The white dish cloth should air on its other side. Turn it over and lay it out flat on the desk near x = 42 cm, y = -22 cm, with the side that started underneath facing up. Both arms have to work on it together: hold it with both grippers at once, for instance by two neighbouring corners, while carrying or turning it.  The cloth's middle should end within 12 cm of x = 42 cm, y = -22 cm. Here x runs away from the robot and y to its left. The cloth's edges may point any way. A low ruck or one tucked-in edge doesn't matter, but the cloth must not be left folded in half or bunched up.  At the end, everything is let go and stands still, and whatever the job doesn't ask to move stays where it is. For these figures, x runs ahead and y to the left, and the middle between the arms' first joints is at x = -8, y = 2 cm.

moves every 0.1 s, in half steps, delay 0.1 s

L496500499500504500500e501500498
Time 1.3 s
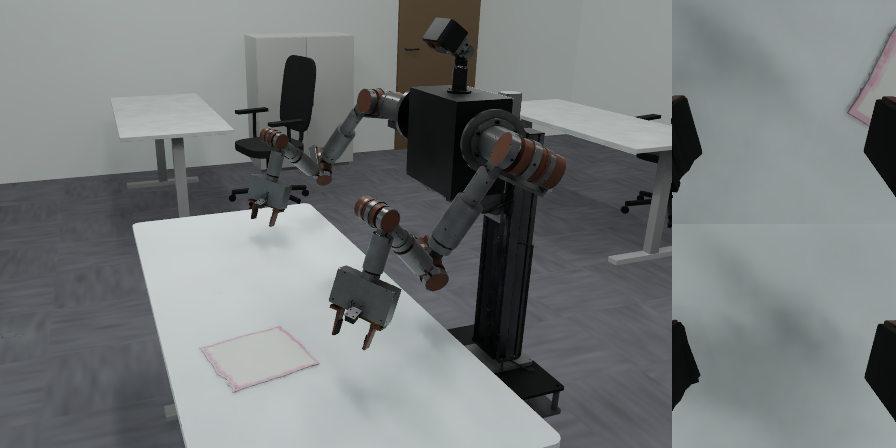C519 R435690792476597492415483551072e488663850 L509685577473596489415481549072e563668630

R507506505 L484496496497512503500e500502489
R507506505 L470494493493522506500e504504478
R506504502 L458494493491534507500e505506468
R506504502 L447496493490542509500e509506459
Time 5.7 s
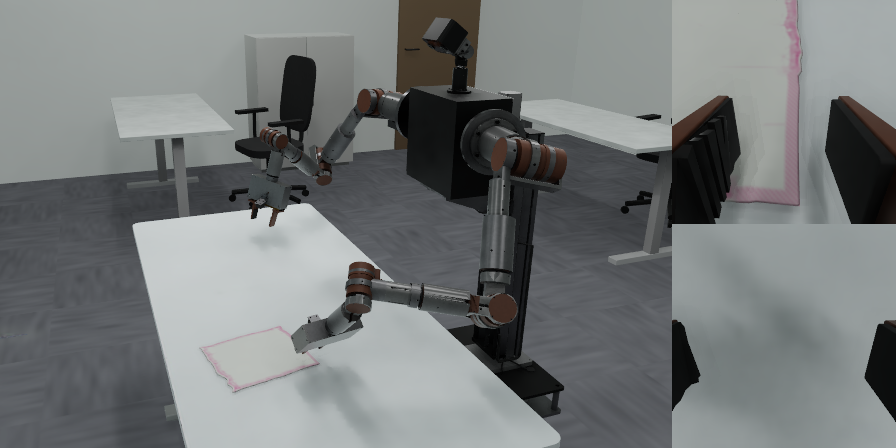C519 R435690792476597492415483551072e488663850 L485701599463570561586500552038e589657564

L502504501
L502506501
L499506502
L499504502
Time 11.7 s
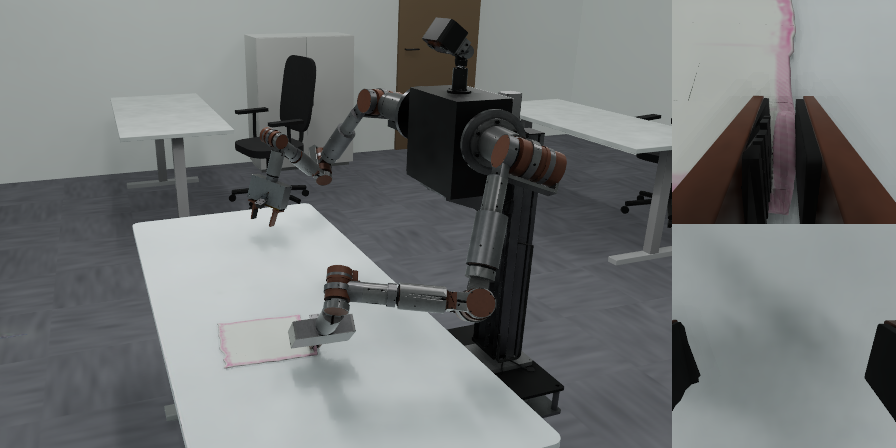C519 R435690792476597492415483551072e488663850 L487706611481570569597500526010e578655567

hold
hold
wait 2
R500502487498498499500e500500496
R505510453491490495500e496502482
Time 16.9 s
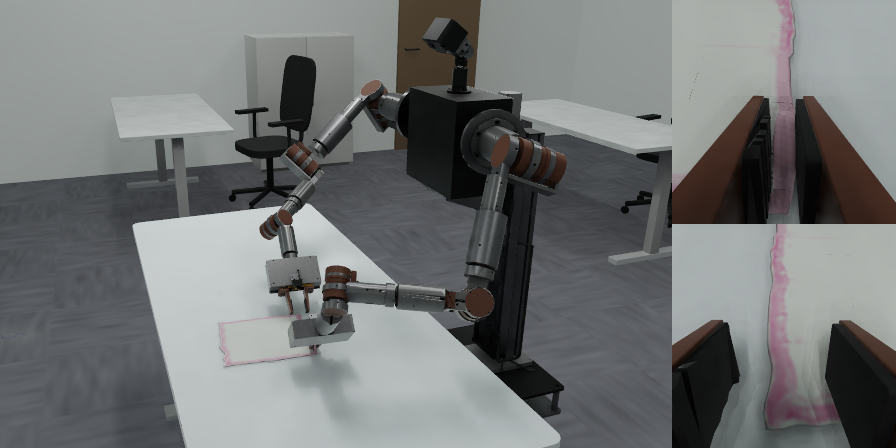C519 R476704648519567428403500474038e481641775 L487706611481569570597500526010e577655568

R500506500
R500506500
R500506500
R500506500
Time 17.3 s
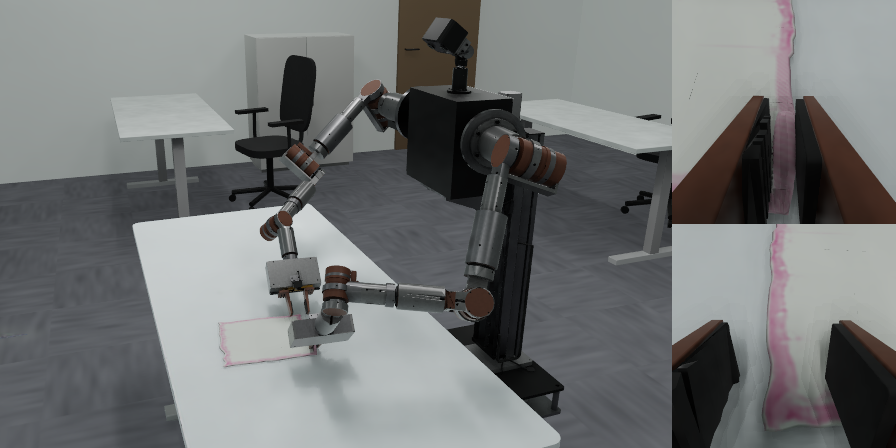C519 R476705648519567428403500474038e482641774 L487706611481569570597500526010e577655568

R500504500
R500504500
R500506500
R500506500
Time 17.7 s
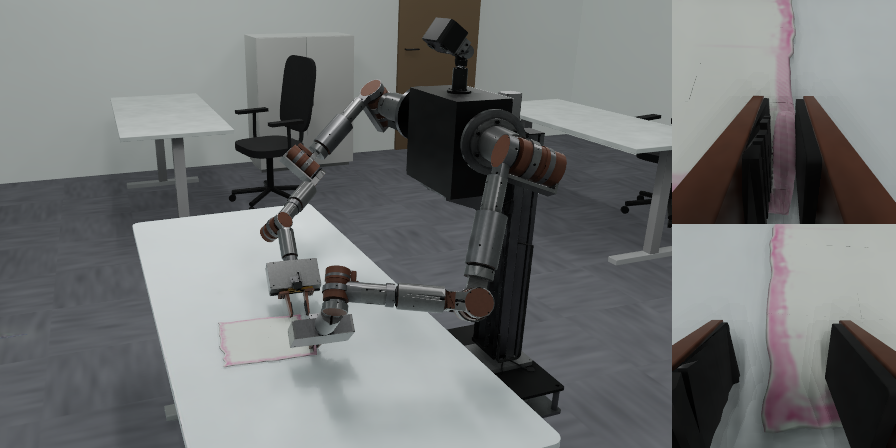C519 R476706648519566428403500474038e482642774 L487706611481569570597500526010e577655568

R500504500
R500500500
hold
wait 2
R500500500500500500463
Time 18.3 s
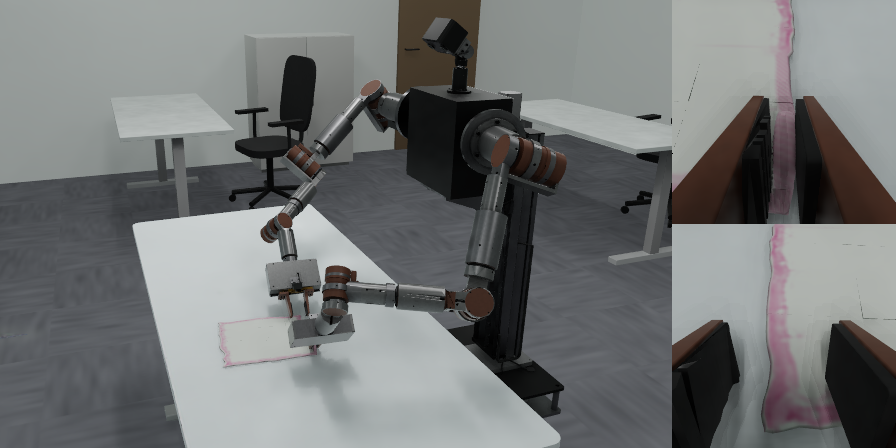C519 R476706648519566428403500474038e483642774 L487706611481569570597500526010e577655568

R500498500500500500463
R500498500500500500484
R500500500500500500492
R500500500500500500492
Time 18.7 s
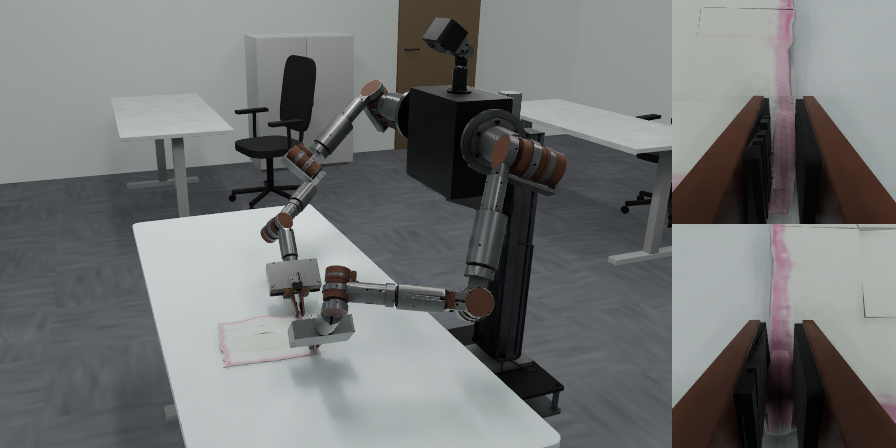C519 R476706648519566427403500474010e483642774 L487706611481569570597500526010e577655568

R500500500500500500492
hold
hold
hold
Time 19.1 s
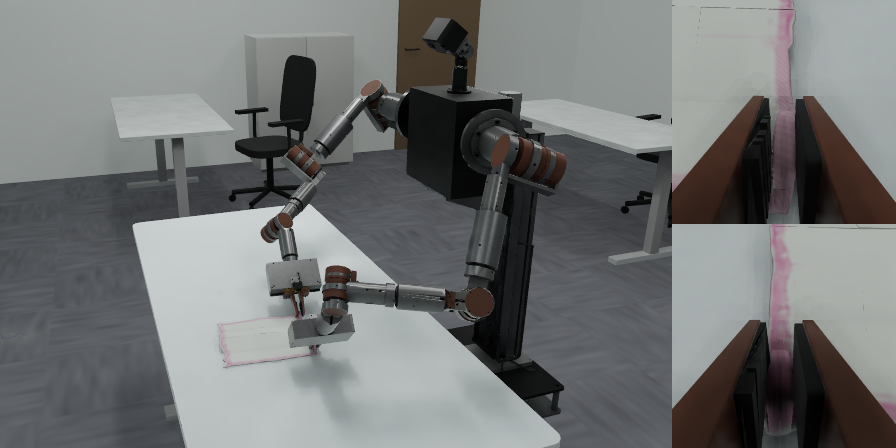C519 R476706648519566427403500474010e482642775 L487706611481569570597500526010e577655568

R501480520498502499492 L502480518501498498492
R503460539 L504460536503496497492
R498448563499504497492 L505448555504496495492
R501438577498506495492 L508438571505496491492
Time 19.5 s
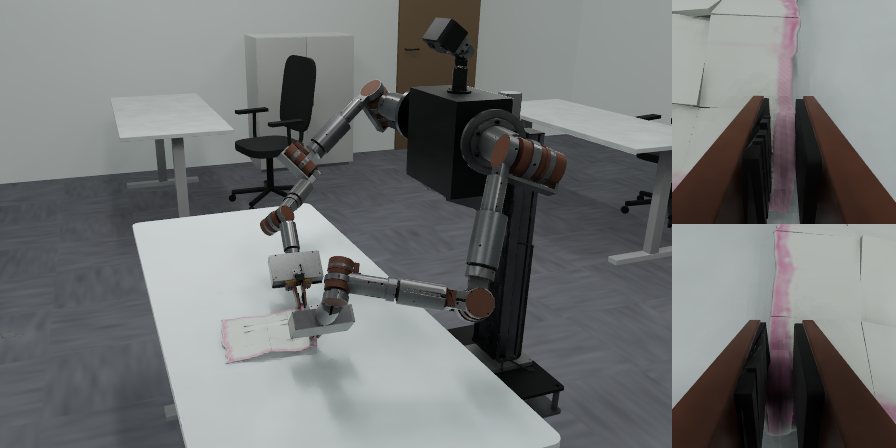C519 R479698655520564426403502476010e475642785 L487698618481569570596497528010e577656568

R502438586500504496492 L510434578505498491492
R504440587502502494492 L509438580503498491492
R506442588503502492492 L509440584503498491492
R506444588503502491492 L513442586504498489492
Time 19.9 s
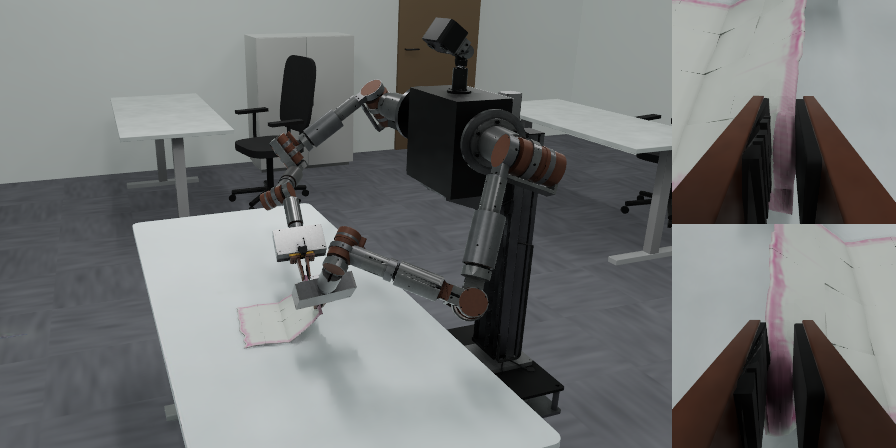C519 R481685674521564426403508479010e464638805 L489685636485567572594488531010e573656572

R508444588503502491492 L514442588502498488492
R508446588503502491492 L512444588502500488492
R511446587504502489492 L514442588503500491492
R511444587504502489492 L514442588502500490492
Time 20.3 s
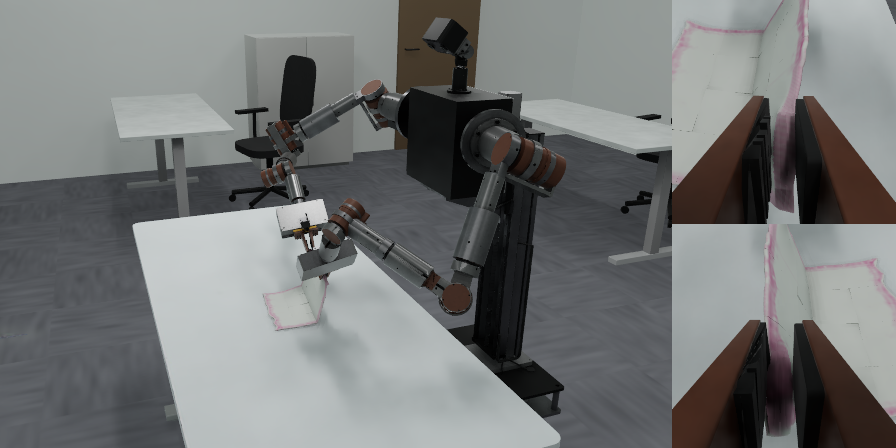C519 R484673693526565428404517480010e458631822 L493673655491567574592478532010e565656578

R511444587504500489492 L518442590502500490492
R511446585504500489492 L517442587503500492492
R512450577503502491492 L517448576503500492492
R511456570503502491492 L517454570501502492492
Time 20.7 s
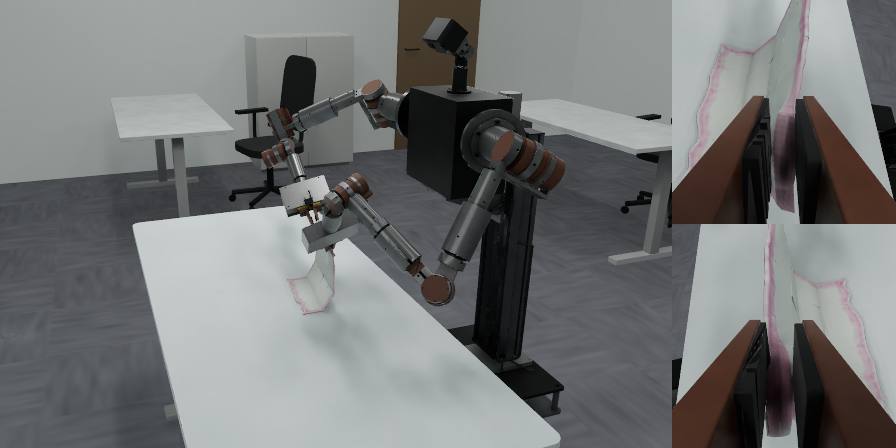C519 R487661711532564430405526481010e455624838 L496661673495566575590470532010e556654587

R510462559503500491492 L514460561
R509466550503500492492 L510464553501500496492
R507470545503502492492 L511468547
R508474543503502492492 L510470542500500496492
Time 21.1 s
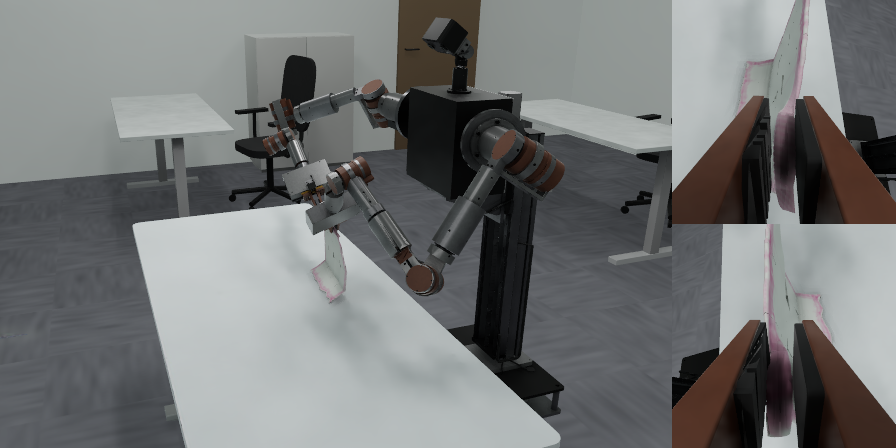C519 R490654723536563432407533482010e455619848 L499653685498566575589467532010e549652593

R504486523 L506484525
R499496504 L502496507
hold
hold
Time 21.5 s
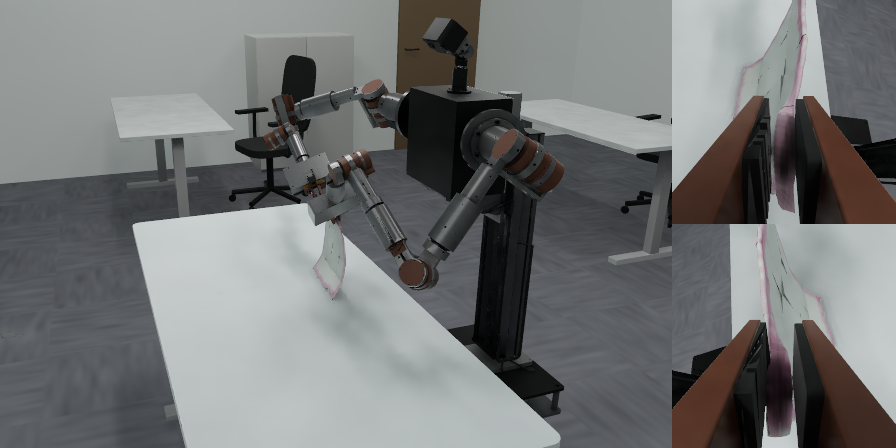C519 R490652726537563432408534482010e456616852 L500650689499566575589466531010e547651596

hold
hold
R500496513 L498494510
R498492523 L499490521
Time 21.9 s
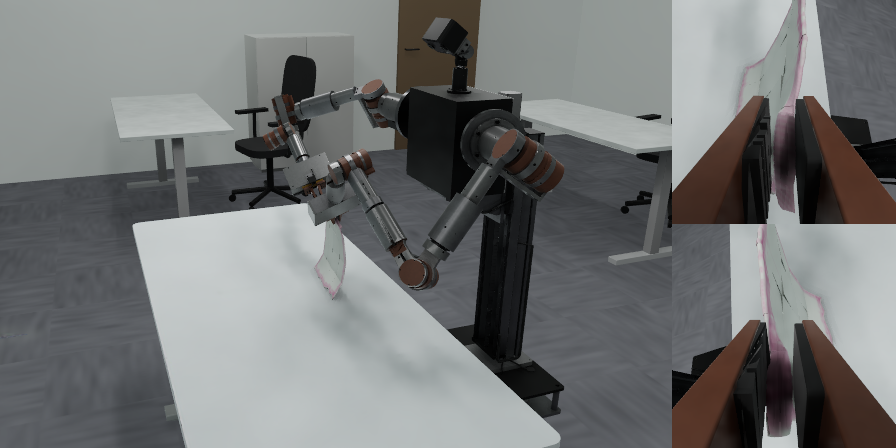C519 R490651727537563432408535482010e456616853 L500650689499567575588466532010e546651597

R497490525503500499492 L499490525501500496492
R497490525 L499490525
R497490525501500498492 L499490525
R497490526 L499490525501500498492
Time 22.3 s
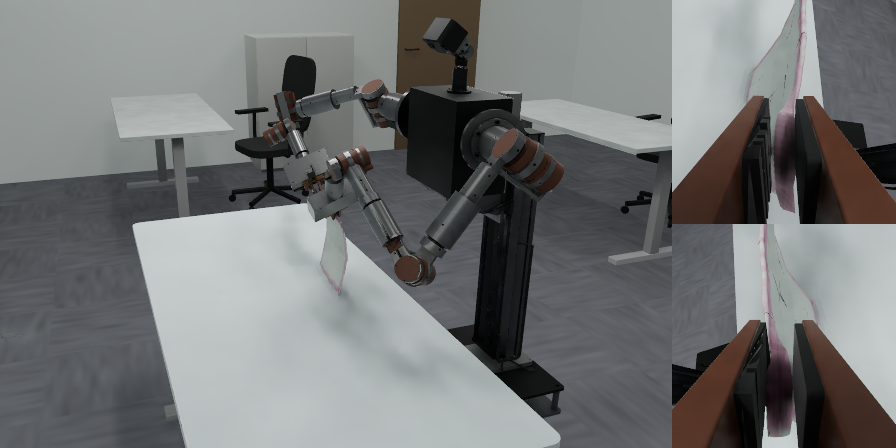C519 R490649732538564433408536483010e457614857 L500648694500566575588464532010e544649601

R497490526501500496492 L499488525
R497492525 L498488523501500496492
R498494523e507476526 L500492523
R497494526e507474528 L499494525
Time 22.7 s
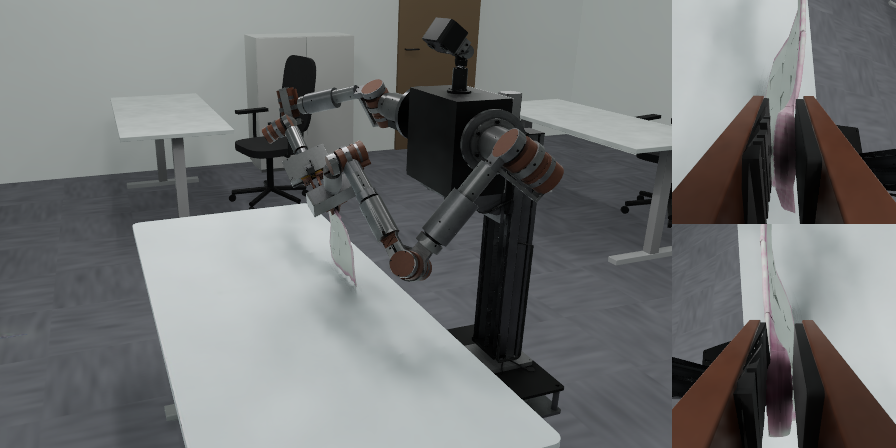C519 R489647737539563433409538483010e459611863 L499646700502566576587461531010e542648605

R496492528501500498492 L499494527501498498492
R497494526 L499492527
R497494526 L499492525
R497496526501500498492 L501494526
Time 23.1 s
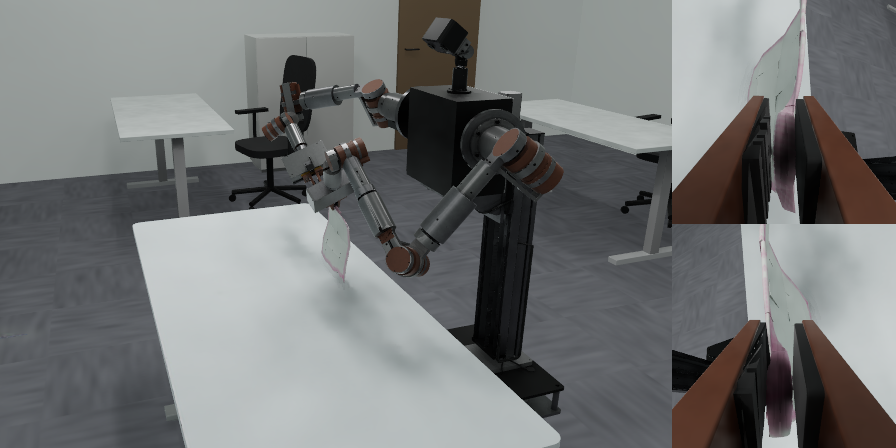C519 R489645743539563433409539483010e461607869 L499645705502565576586461532010e540647609

R497496526 L500494528501500498492
R497494525 L499494525
R497498526 L497496525e490488505
R496500528 L499498527500498500492e490488503
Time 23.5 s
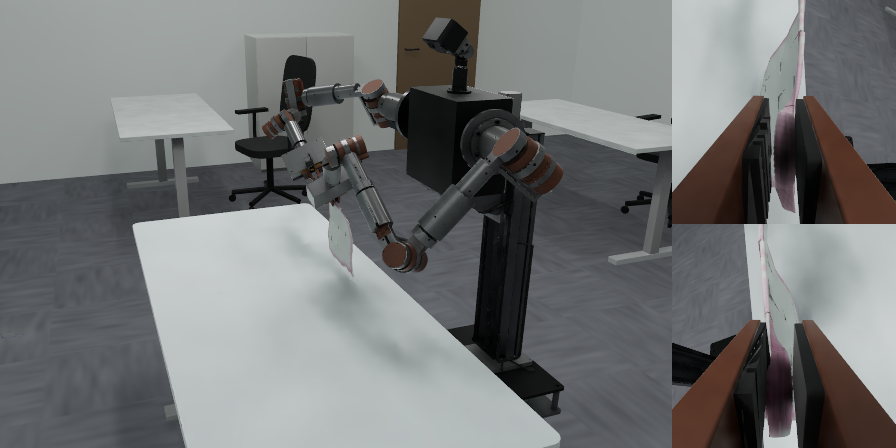C519 R488644749540563433410539483010e464604874 L499643711502565576586460532010e538646613

R496500528503500499492e513474524 L499500525
R496500528e511474521 L499500527
R495500526 L500500528500498500492
R495502526 L500500528
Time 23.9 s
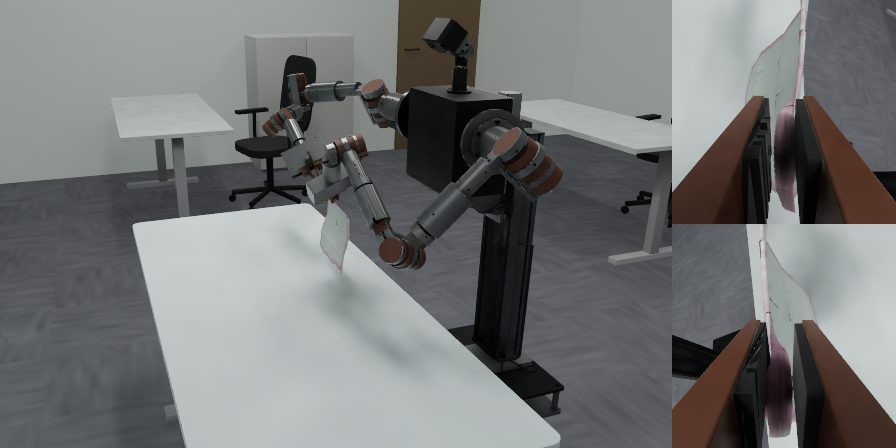C519 R487644755541563434410540483010e467600879 L498643717501565576585460534010e536644615

R496500528500498500492 L499500527e489484502
R497500526 L499498525e486480497
R489504519501498503492 L491504518497498501492
R481508517 L485506518497496501492
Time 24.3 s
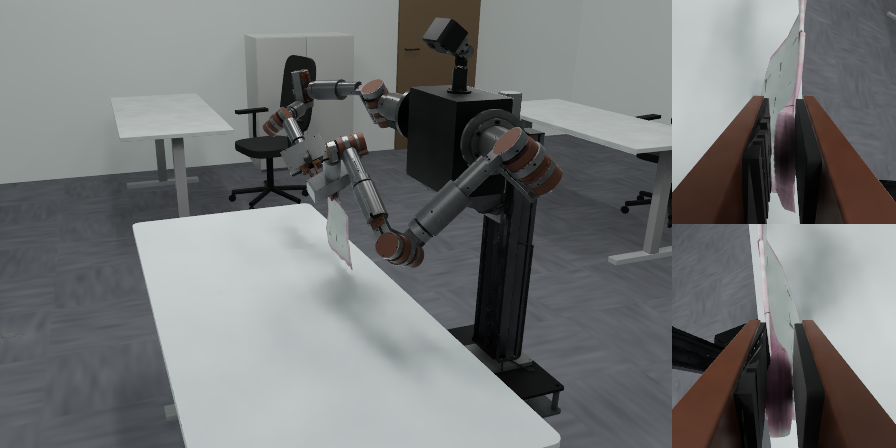C519 R487645760541564435410540482010e470598883 L497644722500565576585460535010e535642617

R477508515500498504492 L485506518497496501492
R479508518 L483506517497498503492e489484502
R479506518500498504492e507484509 L482506519499498504492e487482500
R479506516e505484508 L483508517499496504492
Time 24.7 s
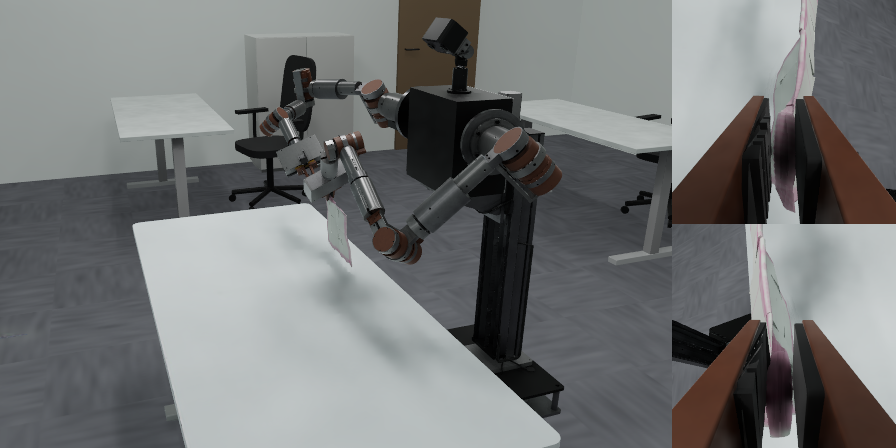C519 R482647764541565436409538481010e471597885 L494645726497566575585462537010e533640619

R477506515499498504492 L485508518
R486504510 L490504509
R485504501500500504492 L487504500497498503492
R476508495500500506492 L480506497495498507492
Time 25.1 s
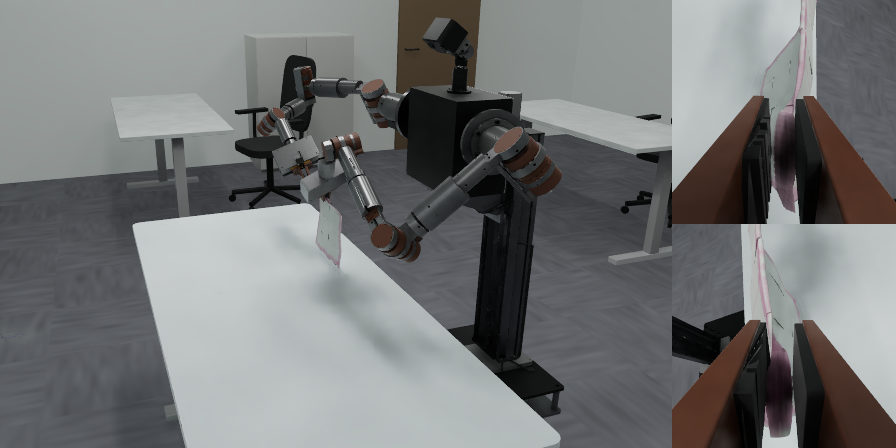C519 R478647766539566436408535480010e471595886 L491646728494567574584464539010e532638620

R475508493500498506492 L478508496496498505492
R475508493500498506492 L479508494496498505492
R476506491500498506492 L479506494496498505492
R476506491500498506492 L478506496496496505492
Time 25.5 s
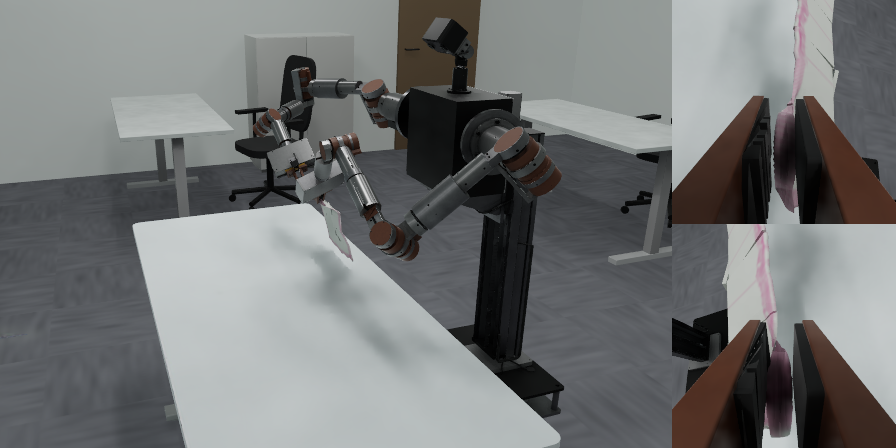C519 R473650764537568437407531479010e470596884 L486648727490569571585468542010e531637620

R475508493497498508492 L476508495495496507492
R479508494498498506492 L481508495498498506492
R479508492500498504492 L481508493498500506492
R478510490500496506492 L480512491496500505492e496492494
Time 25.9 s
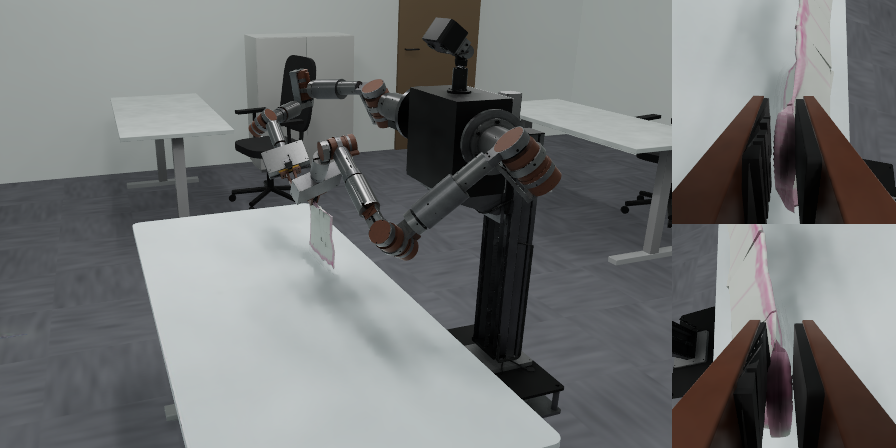C519 R467651763535569436406527478010e468598882 L481650726486570570585473544010e531636620

R476512489499496508492 L480512491496498505492
R476512489499498508492 L480512491495498507492
R479512488498498506492 L481512493495500507492
R478512490498498506492 L479512492495498507492
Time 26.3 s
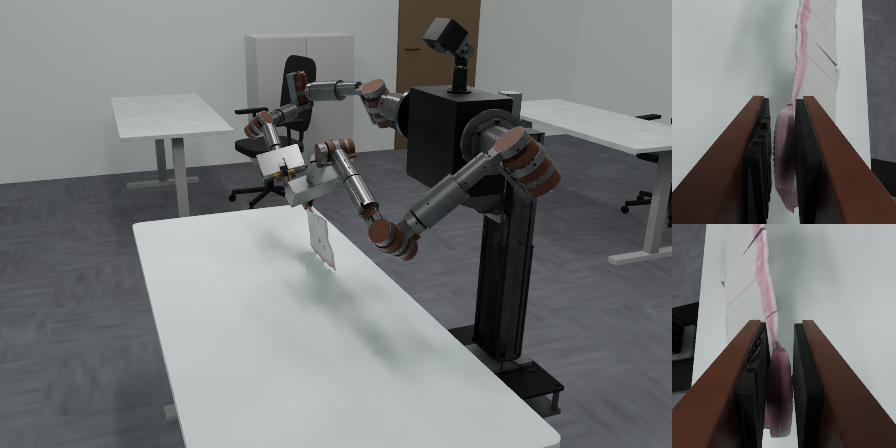C519 R462653761532570437405521476010e466600879 L477653724482572567586479546010e530635619

R478514490500498506492 L480512491495498507492
R480512491500498506492 L484512492496500505492
R483512489498498506492 L483512494496500505492
R480514491500498506492 L481514493496498505492
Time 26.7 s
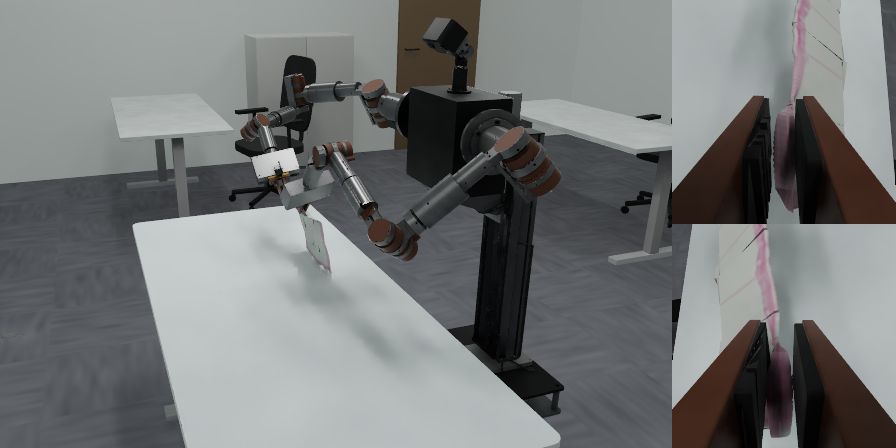C519 R458656758530571436405517474010e465602876 L473655722478573564586484548010e530635619

R480516491500496506492 L480516491496500505492e505510508
R480514491498496506492 L482516491495500507492e505510510
R478514490500498506492 L483514494495498507492
R478516490499498508492 L482516491496500505492
